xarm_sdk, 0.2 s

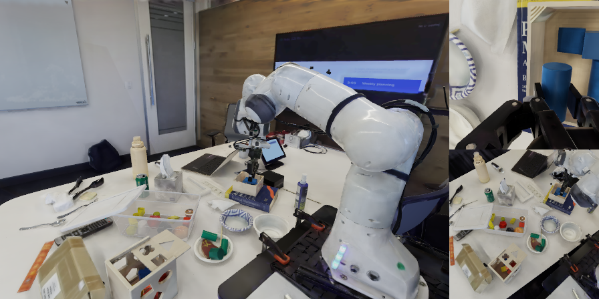R 568 -271 119, -14 33 -93, 33 -87 -36, 29. Camera -98 560 650, 68 -65 -33, -68 -73 3
arm.set_servo_cartesian([567.6, -271.5, 119.0, -159.0, 0.8, 21.2])
arm.set_gripper_position(282)

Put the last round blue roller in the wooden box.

arm.set_servo_cartesian([571.0, -277.6, 95.7, -159.6, 0.2, 20.9])
arm.set_gripper_position(0)
